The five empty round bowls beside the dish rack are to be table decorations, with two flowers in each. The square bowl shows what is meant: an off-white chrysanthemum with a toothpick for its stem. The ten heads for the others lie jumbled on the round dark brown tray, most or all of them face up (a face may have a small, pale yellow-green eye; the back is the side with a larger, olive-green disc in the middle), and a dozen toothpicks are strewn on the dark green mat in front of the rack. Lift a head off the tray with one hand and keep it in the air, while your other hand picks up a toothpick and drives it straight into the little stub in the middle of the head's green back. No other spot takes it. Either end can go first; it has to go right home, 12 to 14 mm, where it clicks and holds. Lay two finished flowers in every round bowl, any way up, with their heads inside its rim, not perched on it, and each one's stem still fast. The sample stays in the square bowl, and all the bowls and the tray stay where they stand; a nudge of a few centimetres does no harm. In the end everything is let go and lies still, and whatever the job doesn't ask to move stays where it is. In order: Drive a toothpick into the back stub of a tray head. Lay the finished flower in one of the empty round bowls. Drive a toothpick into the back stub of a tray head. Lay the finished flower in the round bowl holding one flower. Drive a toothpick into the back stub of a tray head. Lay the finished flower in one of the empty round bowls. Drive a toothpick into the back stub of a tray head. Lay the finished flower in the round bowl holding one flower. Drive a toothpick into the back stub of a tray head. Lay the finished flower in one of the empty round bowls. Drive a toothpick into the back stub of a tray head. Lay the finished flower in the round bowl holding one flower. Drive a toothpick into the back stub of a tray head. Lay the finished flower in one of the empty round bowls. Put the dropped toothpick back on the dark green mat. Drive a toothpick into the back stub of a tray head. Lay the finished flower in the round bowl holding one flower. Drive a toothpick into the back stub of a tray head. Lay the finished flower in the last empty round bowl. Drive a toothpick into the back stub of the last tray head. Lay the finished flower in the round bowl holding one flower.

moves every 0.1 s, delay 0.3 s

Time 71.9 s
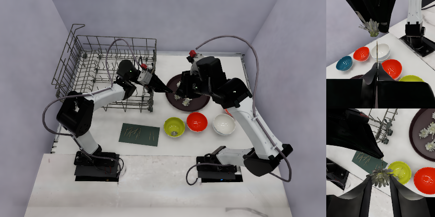C563 R526658354450564558586535536030 L518667358590493458462532413000

R500496498500502503500
R501497498
R501497498
R501498498
hold
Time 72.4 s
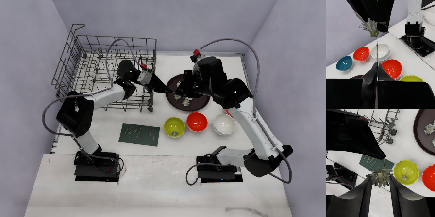C563 R525658354449563558586542529030 L518667358590493458462532413000

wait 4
R501504499494497497500
R502507498488495496500
R502506498488495496500
R502504496491495496500
R502502492495495498500
